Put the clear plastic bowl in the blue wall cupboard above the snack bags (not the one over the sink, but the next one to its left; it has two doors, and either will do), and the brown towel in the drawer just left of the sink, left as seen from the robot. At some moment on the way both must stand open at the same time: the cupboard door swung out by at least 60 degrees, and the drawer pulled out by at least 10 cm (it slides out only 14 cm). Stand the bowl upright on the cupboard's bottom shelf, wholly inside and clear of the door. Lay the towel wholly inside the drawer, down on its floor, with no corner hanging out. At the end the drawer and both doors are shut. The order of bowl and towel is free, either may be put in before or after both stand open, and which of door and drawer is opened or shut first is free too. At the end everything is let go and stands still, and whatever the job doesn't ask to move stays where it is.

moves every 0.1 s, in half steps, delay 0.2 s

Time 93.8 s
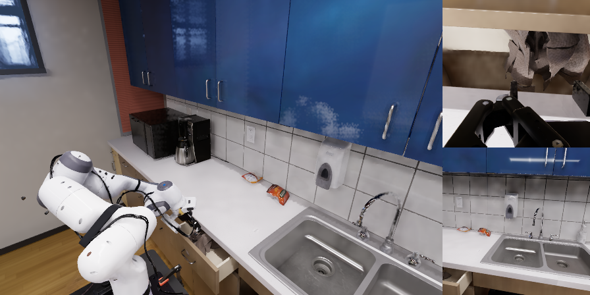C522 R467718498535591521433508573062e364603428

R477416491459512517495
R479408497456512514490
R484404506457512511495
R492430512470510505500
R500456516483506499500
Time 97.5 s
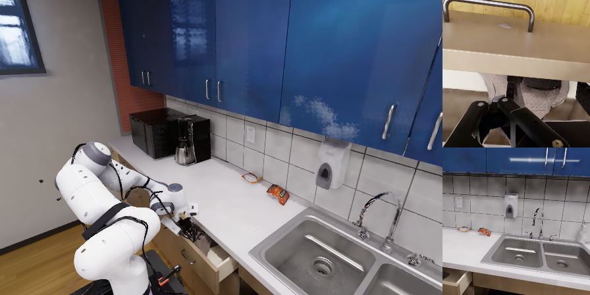C522 R458734499513598516425499566070e375599439

R518516509505498493500
R518514509505498493500
R516510507503498495500
R515508505503498495500
R515504505503498495500
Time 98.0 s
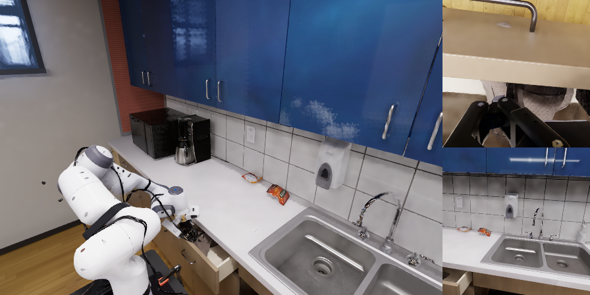C522 R459738500514598516425500566070e375603441

R512502505505498496460
R511498504505498496460
R511496504505498496460
R510496502505498496460
R510496502505498496460
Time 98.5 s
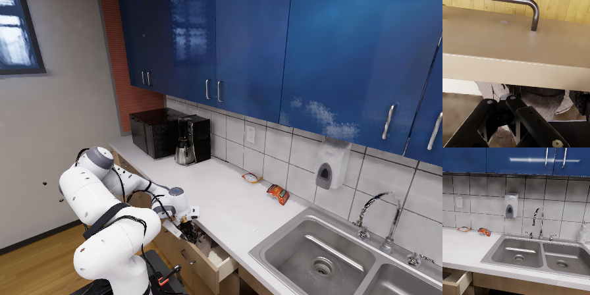C522 R459740501514598516425500566053e375604442

R510496502505498496460
R508496501502500496465
R503498500500500497465
R500498500502500499465
hold
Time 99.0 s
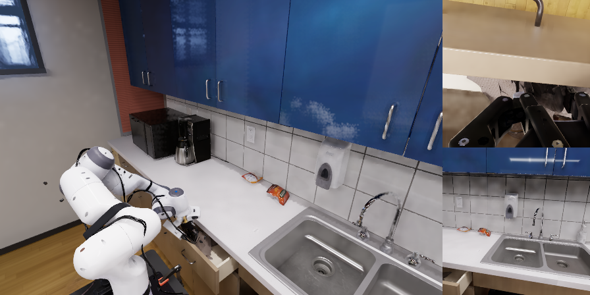C522 R461739501516597518425500566035e375605442

hold
hold
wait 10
R511504507505502496490
R522508513509506492490
R532516520512508487490
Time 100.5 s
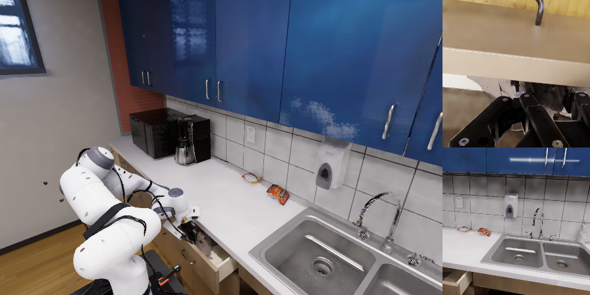C522 R461739501516597519425500566035e375605442

R539524522513508484490
R546530526513508481490
R552534527514508480490
R542530522509504482521
R531526515502502487521
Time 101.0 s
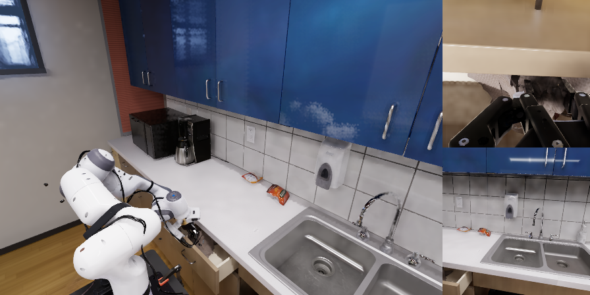C522 R464740504523594527428498570035e375608443

R522520510501500492521
R515514508500500494515
R514512507499500496507
R511510507
R510510505
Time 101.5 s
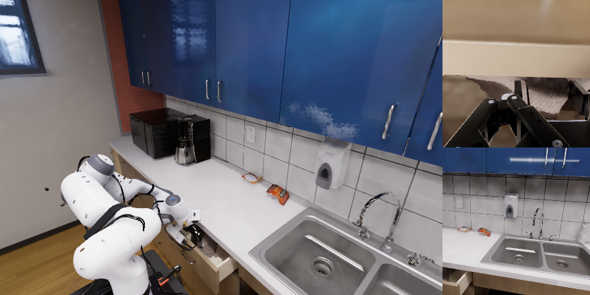C522 R468742506527592529429499571056e373614444

R508508503
R507506502
R504502499
hold
hold
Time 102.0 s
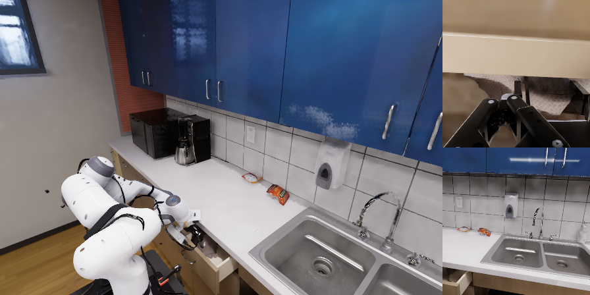C522 R469743507529591529429500570056e373616444

R494474490
R486448483497502503500
R476424475495502504500
R463402469497502508500
R452386462493502511500
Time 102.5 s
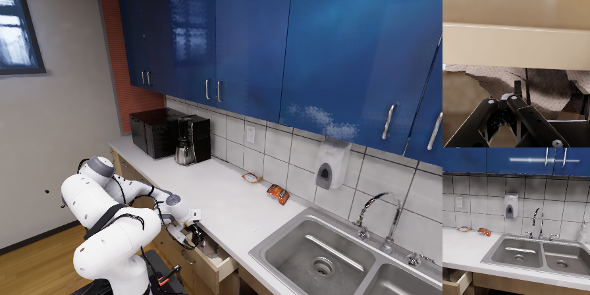C522 R470742506530591528430502571056e373615443

R444380456489504515500
R444376453480506517500
R451406455482506516500
R453404454477508517500
R457404450467510517496
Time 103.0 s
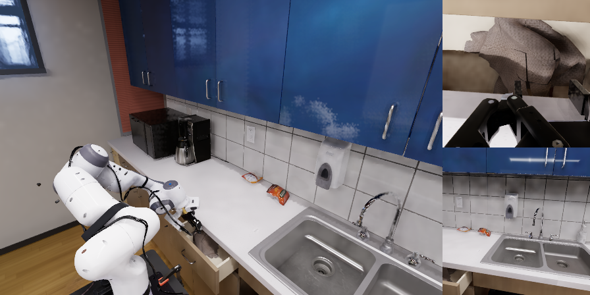C522 R468723505531593521431507572056e373599437

R462396449457514518500
R463390450455516518494
R467390452453516516500
R473424462466512513500
R479458473478508508500
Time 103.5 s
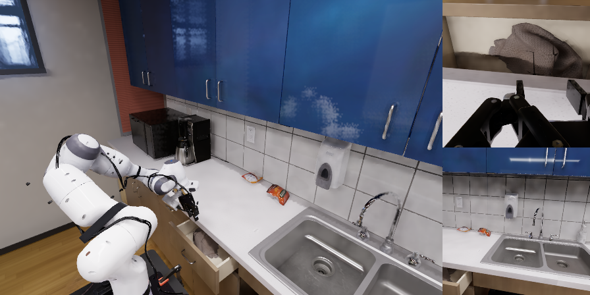C522 R464704501526597499435518574051e373587428

R482488476487506506500
R482502473490504506500
R485504476491502505500
R485502479494502505500
R489500483495500504500
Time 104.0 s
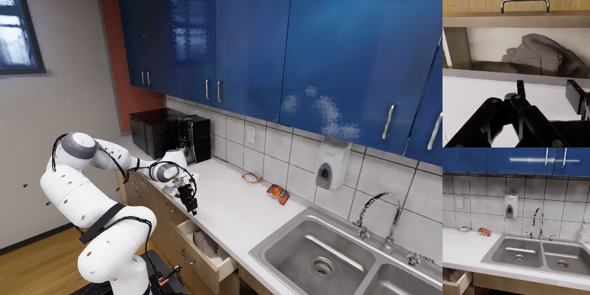C522 R463696500523597489438524575050e374585427

R491498489
R494498492
R496498495
R499498496
R502500496
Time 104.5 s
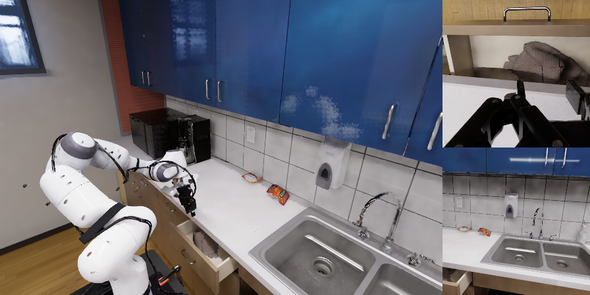C522 R461696498521597486438524574050e373585426

R502500496
hold
hold
hold
hold
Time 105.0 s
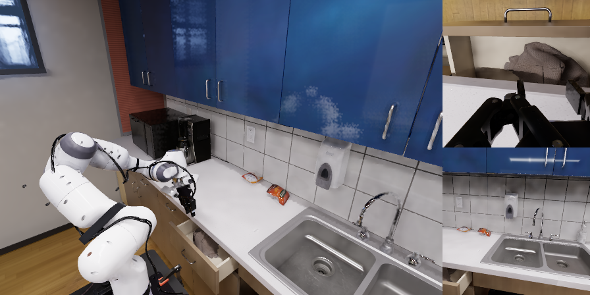C522 R461696497521597486438524574050e373585425

hold
R472510501498492488492
R446520501498486476492
R446520501498486476495
R438528501497482463494
R442530500496480456494
R464526501499484462495
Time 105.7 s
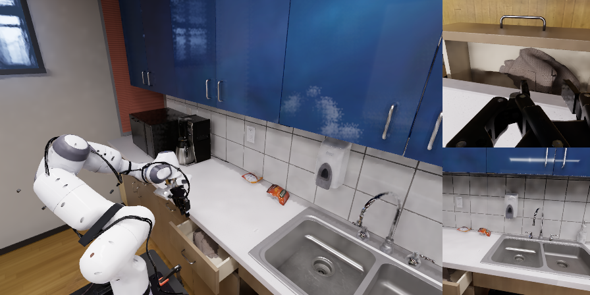C522 R453698497526596486435528570042e368587420

R461528504501484457493
R460530505501482455493
R472524508502486462495
R467536510501482457494
R465546514499480456494
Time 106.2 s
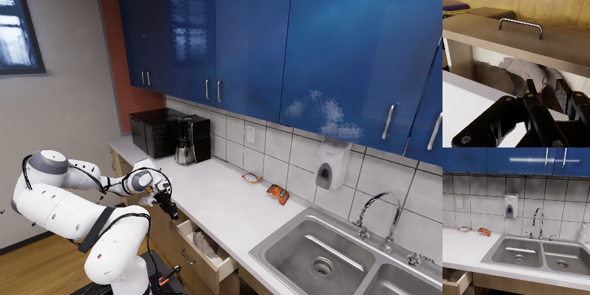C522 R440702496546588488434543562029e356598409

R466566519499476453489
R470582523500474450494
R485570523501480457495
R500576524502482459494
R508580528502482462494
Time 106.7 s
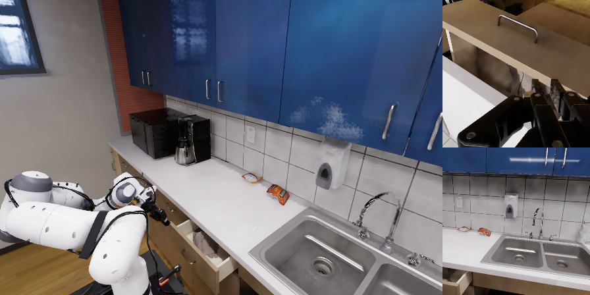C522 R430712495565576493438558552016e349613398

R509584529501482465494e495608504
R511594528501482465495e500604513
R511602525500482466495
R511610525500482469500
R513614528500482469494
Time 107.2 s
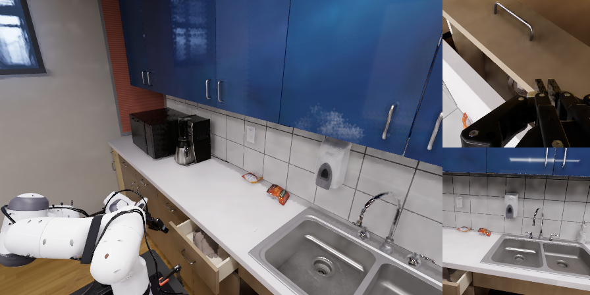C522 R429724496580560501446571545007e346631395

R515618530500482469494e520604536
R517620530500482469500e524598540
R527604535499488480500
R537586540501496492500
R542558543
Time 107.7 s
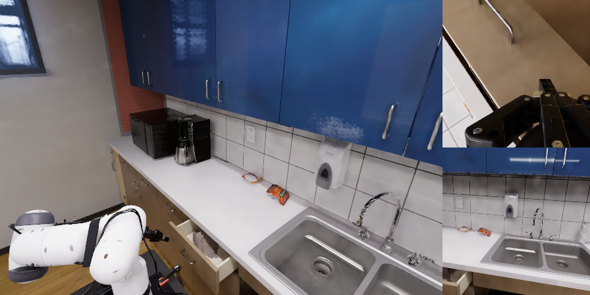C522 R429741498590543510457582538000e348646395

R542542543e519500584
R538532538e516484584
R533530532
R529532522497504508500
R531528524497502508500e515470574
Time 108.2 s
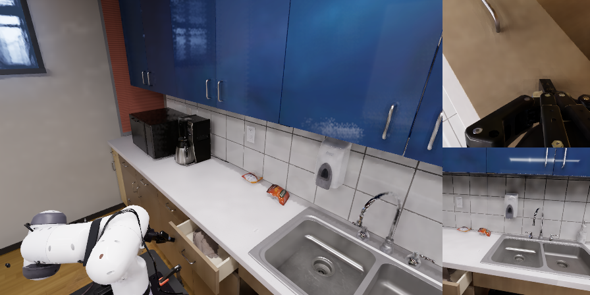C522 R435746505592537513461584538000e351652404

R537528529498502507500e519470578
R544528533499502508500
R555528543501504510500
R564528550501504510500
R575526560499504508500e547490602
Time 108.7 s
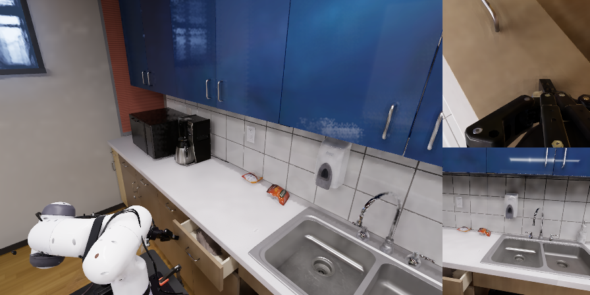C522 R440747510592537513461584537000e353649412

R580524566500502506500e554492606
R567524554500502506500
R561524550499504508500
R552524542499504508500
R544524539501502507500
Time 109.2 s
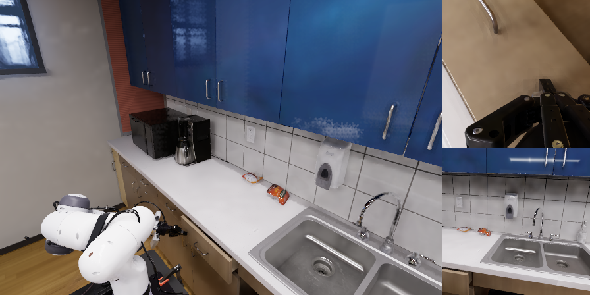C522 R451747519592538512461584537000e358648425

R532524528500500506500e538482560
R531524527e538480557
R528524524500500506500
R524524522501502510500
R523524520501504510500
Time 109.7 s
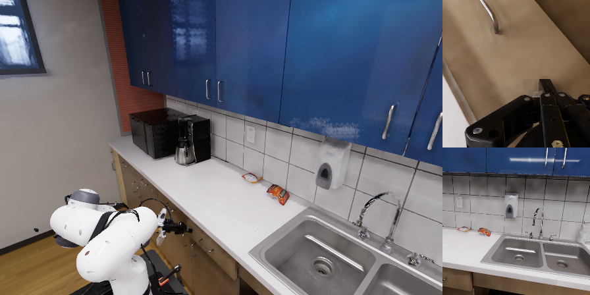C522 R458747525592537512462585537000e363648432

R517524514501504510500e535476547
R517524514501502510500e535474547
R517524514501502510500
R519524516501504510500
R516524513501504510500
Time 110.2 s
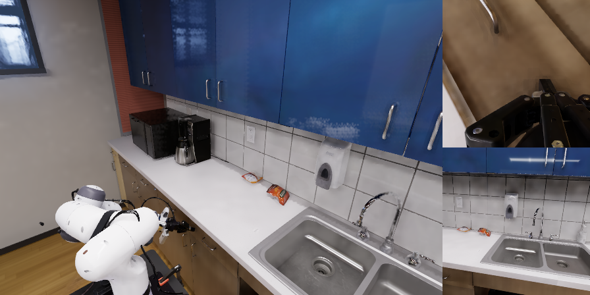C522 R461747527592537512461585537000e366646436

R500500500500500500500
R500500500
hold
hold
R505504496
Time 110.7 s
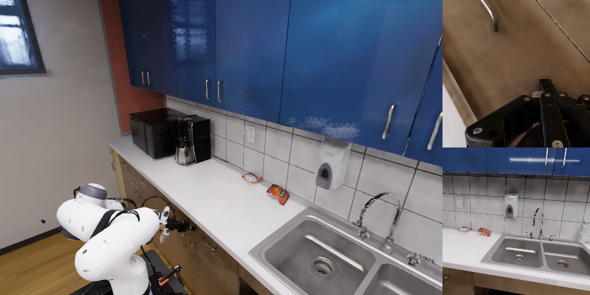C522 R461746528592537513461584537000e367645438

R505506493
R505506493
R482512476498502501525
R458516457498502501525
R447516450498502501523
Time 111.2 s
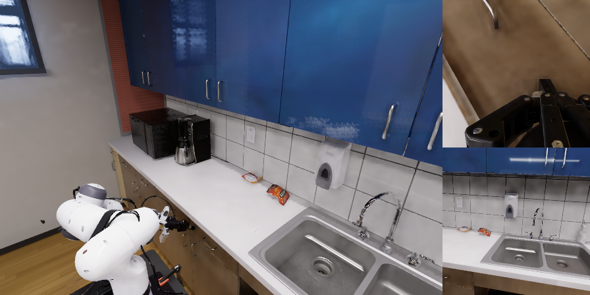C522 R461746529592537513461584537001e366645437

R431500441500502500540
R430484439501504502536e462448462
R435474440503504503528e466436466
R454476452501506504519
R458452454501506504540
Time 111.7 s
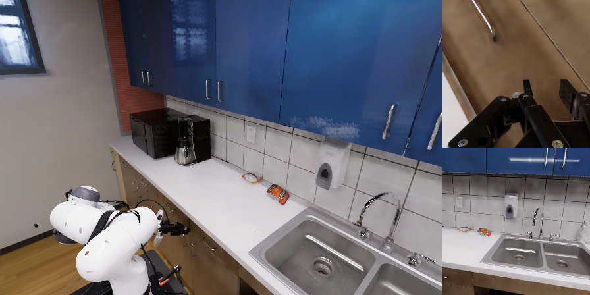C522 R452747523593535514462585536041e362643432

R457428453500506506532
R465438459501506504530
R473454465501504504523
R485476473501504504514
R494490481500502503505
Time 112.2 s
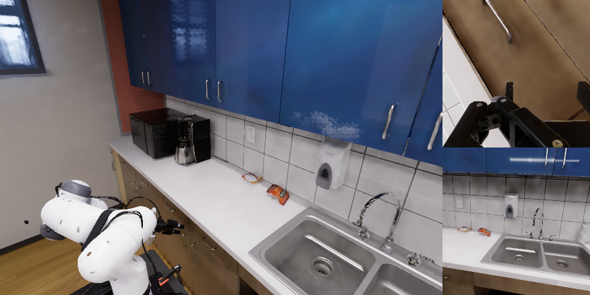C522 R445739517592536514462585537077e358634427

R500496487
R498498491
R495500494
R493502495
R492502497
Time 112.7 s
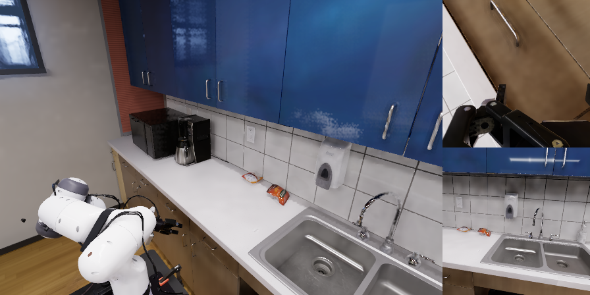C522 R445737515593536513462585537087e356631426

R495504497
R497504500
hold
hold
hold
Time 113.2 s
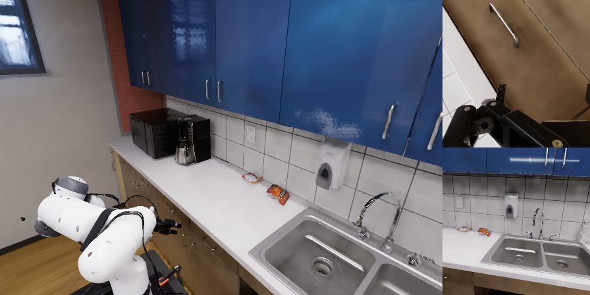C522 R443737514592537512461584537087e356630425

hold
hold
hold
hold
hold
